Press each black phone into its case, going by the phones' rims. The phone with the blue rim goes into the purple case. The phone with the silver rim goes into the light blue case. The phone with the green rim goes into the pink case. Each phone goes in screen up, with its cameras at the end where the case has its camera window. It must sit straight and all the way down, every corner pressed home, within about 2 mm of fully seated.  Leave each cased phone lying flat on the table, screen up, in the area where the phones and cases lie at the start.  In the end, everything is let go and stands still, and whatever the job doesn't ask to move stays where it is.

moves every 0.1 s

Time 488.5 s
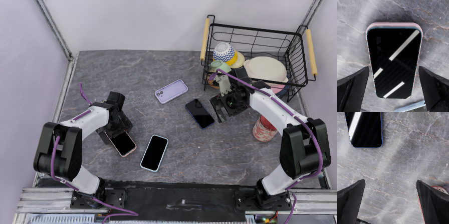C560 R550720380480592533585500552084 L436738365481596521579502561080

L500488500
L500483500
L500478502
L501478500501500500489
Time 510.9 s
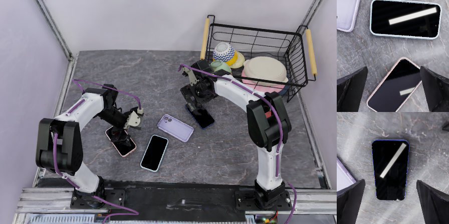C560 R522729398479591535585500553084 L459722359564575482474499403085

R500530496
R501528497
R501526498
R501521498
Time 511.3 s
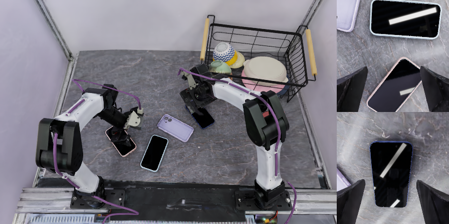C560 R522735398479592534585500553084 L459722359564575482474499403085

R501516498
R502513496
R502512495
R503512495497500498500
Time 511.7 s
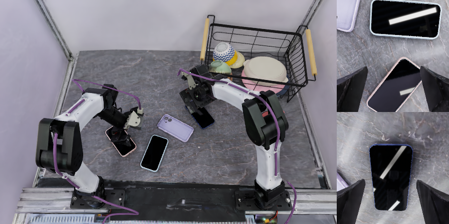C560 R521736399478591535585500553084 L459722359564575482474499403085

R503515494497500498500
R503517495497500498500
R503517496
R502514498
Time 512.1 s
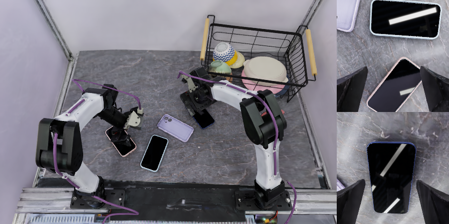C560 R522740397480592533585500553084 L459722359564575482474499403085

R501510499
R501507500
R501505500
R501504499
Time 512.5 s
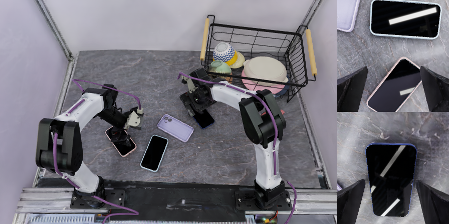C560 R522741397479592533585500553084 L459722359564575482474499403085

R501504499
R501504498
R501504498
R501503499
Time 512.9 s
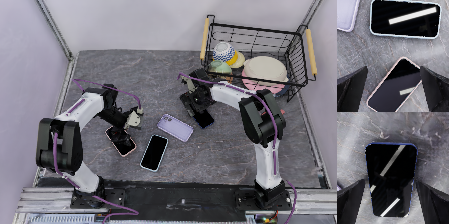C560 R522741397480592533585500553084 L459722359564575482474499403085

hold
hold
hold
hold
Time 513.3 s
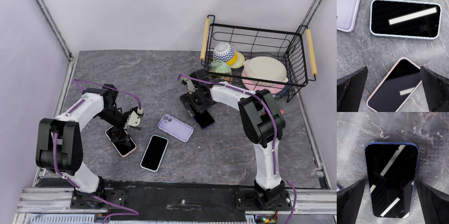C560 R522742397480593532585500553084 L459722359564575482474499403085

R501499500501500500474
R501499500501500500474
R500499500501500500481
R500499500500500500488
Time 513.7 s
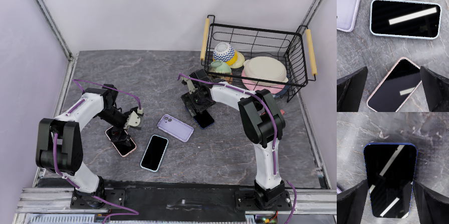C560 R522742397480592532585500553071 L459722359564575482474499403085

R500499500500500500487
R500499500500500500487
R500490500
R499481499
R493470495500494500490
R487458490500489500490
R475457482500483500490
R465458480502480502490
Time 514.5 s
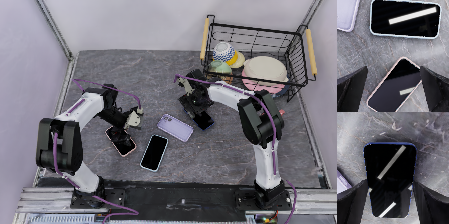C560 R519740392481594527580498560071 L459722359564575482474499403085

R466461483503482503490
R465468482503481504490
R467472484502482504490
R469473486503483505490
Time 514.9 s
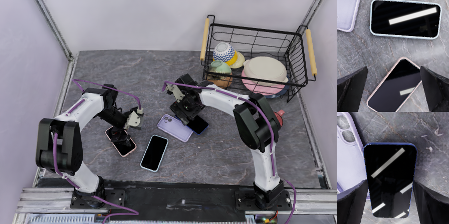C560 R512738386479595523570498571071 L459722359564575482474499403085

R474473492503487505490
R477476494503489505490
R480478497503491505490
R480480498503491505490
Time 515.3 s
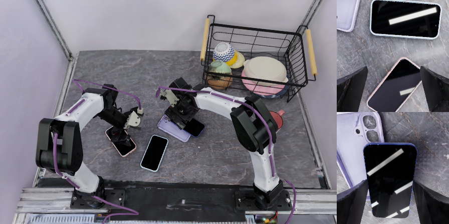C560 R506738381476595521561498579071 L459722359564575482474499403085

R480481497502491505490
R481482498502492505490
R482483499502493505490
R483484500502493505490
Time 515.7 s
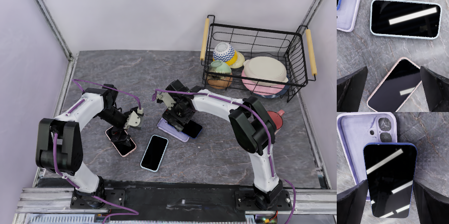C560 R503738378475595519556498583071 L459722359564575483474499403085

R483486500502493505490
R483486501501493505490
R485486502501495505490
R487486504501496505490
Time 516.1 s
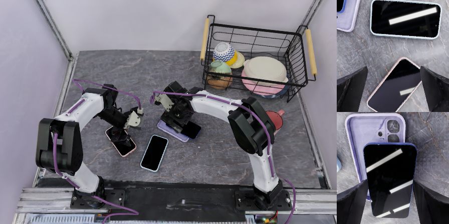C560 R502738377474595519553498585071 L459722359564575483474499403085

R488486505501497505490
R489486505501497505490
R489486506501497505490
R490488505501498504490
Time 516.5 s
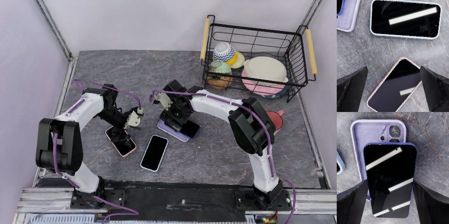C560 R500736378471594519552499586071 L459722359564575483474499403085

R494492502
R499498499
R502501497
R502501498
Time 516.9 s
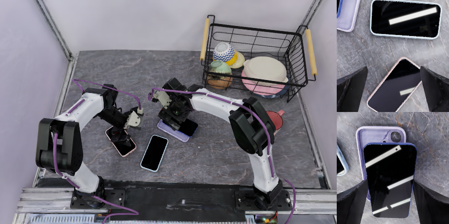C560 R498734379469593519551499586071 L459722359564575483474499403085

R502501499
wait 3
R496501499
R492502498
R489502497
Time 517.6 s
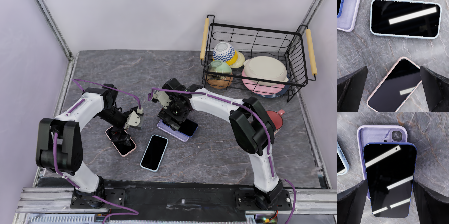C560 R498735378469593518550500586071 L459722359564575483474499403085

R489502498
R491504500
R493506501
R493508501500504500490
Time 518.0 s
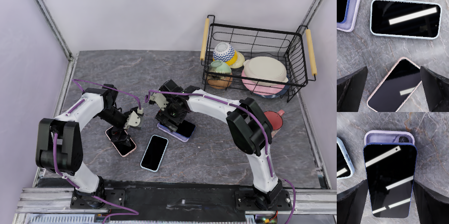C560 R496735377469593518549500587071 L459722359564575483474499403085

R492509501500504500490
R492506502501504500490
R493504504502503501490
R494501506502503501490
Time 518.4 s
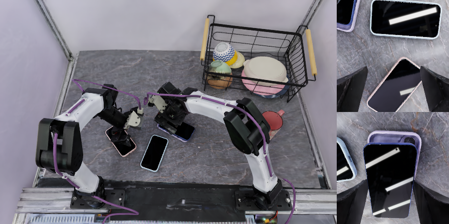C560 R495737375470594516549501587071 L459722359564575483474499403085

R495500507502503501490
R496500507502503501490
R496500506502503501490
R497501505502503501490
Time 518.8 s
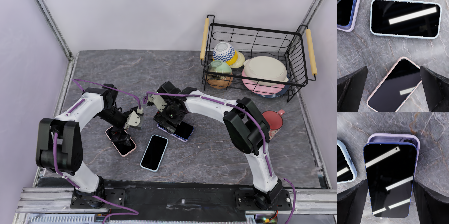C560 R494737376469594517550501587071 L459722359564575483474499403085

R498501504502503500490
R498500503
hold
hold
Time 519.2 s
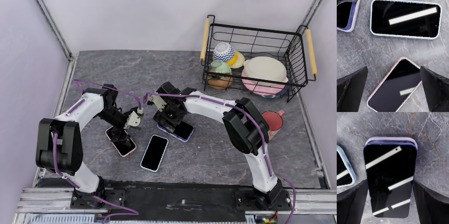C560 R494737377469593519552500586071 L459722359564575483474499403085

hold
hold
hold
R504497501
R508495503
R510494503
R510493503
R506495501
R504497501
R502498500
R499499500
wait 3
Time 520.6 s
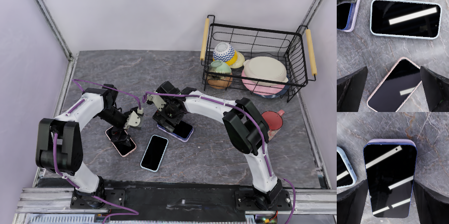C560 R493737377469593519552499585071 L459722359564575483474500403085

R502502499
R502502499
R502502499
R502502499
R502501499
R502501499
R502501500
R502501499
R502501499
hold
R502501499
hold
R506499500
R509497501
R512496501
R512495501
R508497500
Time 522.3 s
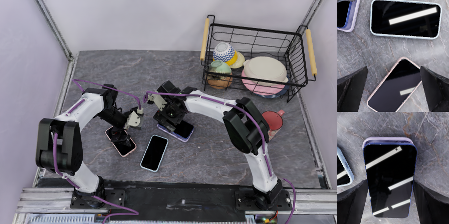C560 R494737378470593519552499586071 L459722359564575483474500403085

R503498498
R498499496
R496500496
R496500497
R497500497
R497500498
R497500497
R497500497
R497500497
R497500498
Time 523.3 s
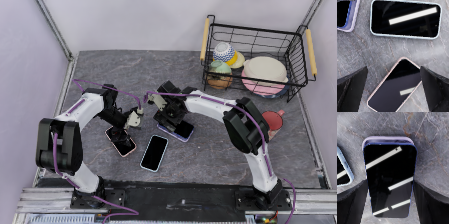C560 R494737378470593519551499586071 L459722359564575483474500403085

R498500499
hold
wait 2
R500501501
R500502501
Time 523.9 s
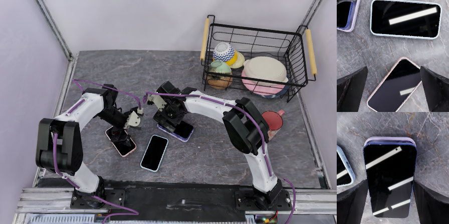C560 R494737377470593519551499586071 L459722359564575483474500403085

R500504500
R500504500
R501505500500499500514
R502504499499499500508
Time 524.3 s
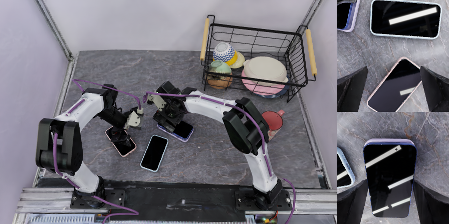C560 R493737378469593520552499586072 L459722359564575483474500403085

R502504499499499500506
R503505498
R503505498
R504505498
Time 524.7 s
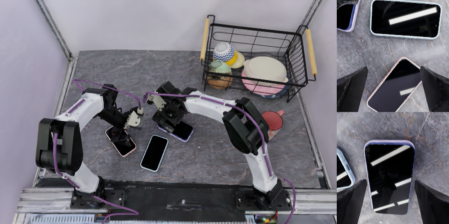C560 R493737378469593520552499586078 L459722359564575483474500403085

R503504498
R502502499
R501500499
R500495499
R500490499
R500485499
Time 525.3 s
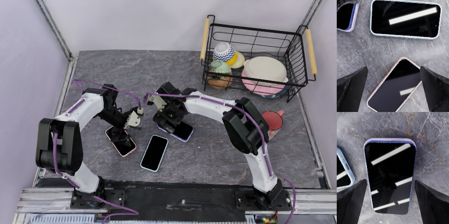C560 R494738377470593519552499586078 L459722359564575483474500403085

R500480499
R500478499500499501489
R500476500501499501489
R502481499502499502461
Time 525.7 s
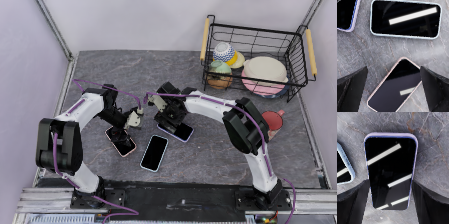C560 R495738376471594517552500586068 L459722359564575483474500403085

R503483499502499502468
R501488500503499503477
R501493501503499503500
R499494502503499503500
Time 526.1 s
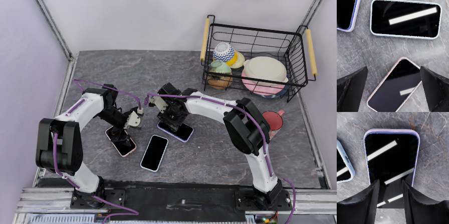C560 R496738375472594517551500586036 L459722359564575483474500403085

R499496503502499503500
R499498502502500502500
R499500502
R499502502
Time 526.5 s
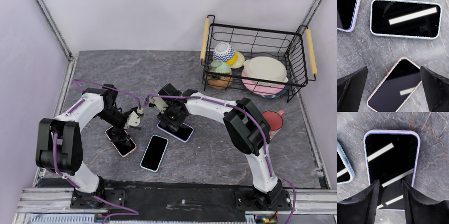C560 R496739375471594518551500586036 L459722359564575483474500403085

R499504502
R499502503
R500502502
R500502501
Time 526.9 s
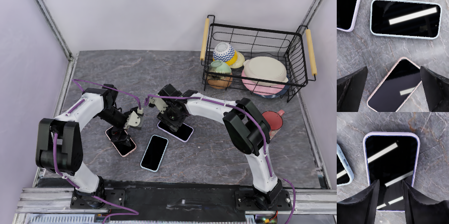C560 R495739376470594519551500586036 L459722359564575483474500403085

R501502501
R501502501
R501502500
R501502500
R501502500
R501502500
R501502500
R502502500
R501502500
R501502500
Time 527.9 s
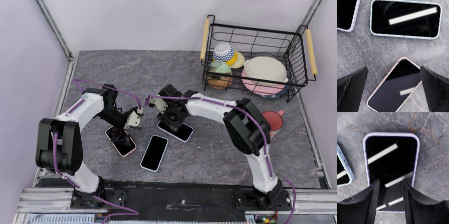C560 R495739376469593519551499586036 L459722359564575483474500403085

R501502500
R501494500
R501487500
R501473500500500500524
R501458500500500500524
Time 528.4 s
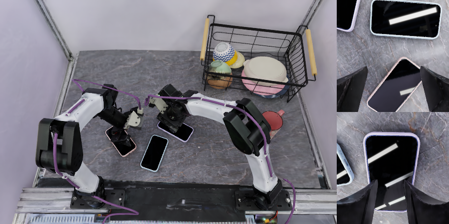C560 R495739375470594518551500586051 L459722359564575483474500403085

R501439501500500500540
R499421503502500502525
R499430502502500502518
R503448499
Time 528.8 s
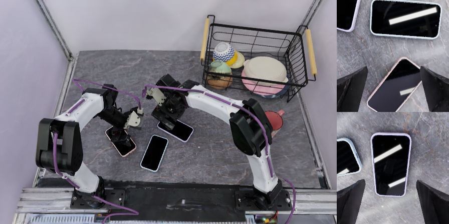C560 R494727377470593519551499586084 L459722359564575483474500403085

R506468496
R506481495
R503482498
R501481500
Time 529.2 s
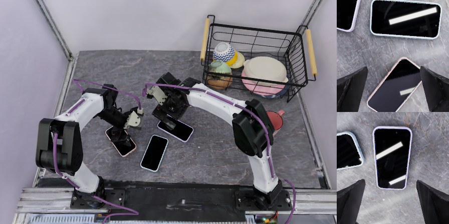C560 R495724376471594517551500586084 L459722359564575483474500403085

R499481501502500502500
R499484502502500503500
R499488502502500502500
R499493501
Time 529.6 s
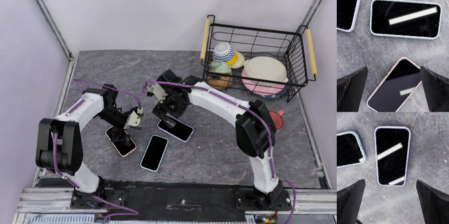C560 R495720376470594518551500586084 L459722359564575483474500403085

R499498502
hold
R500502500
R500502500
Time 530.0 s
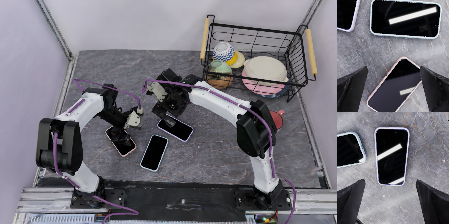C560 R495718376470593519551499586084 L459722359564575483474500403085

R500502501
R500502501
R500502500
R500502500
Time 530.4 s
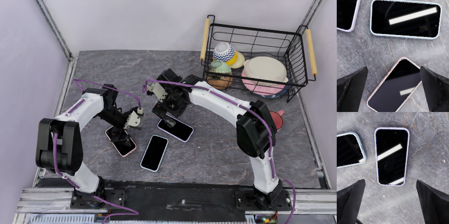C560 R495718376470593519551499586084 L459722359564575483474500403085

R500502500
R500502500
R500502500
R500502500
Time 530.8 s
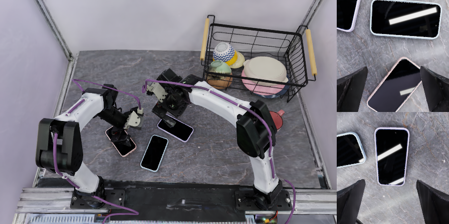C560 R495718376470593519551499586084 L459722359564575483474500403085

R500502500
R500502500
R500502500
R500502500
R500502500
done
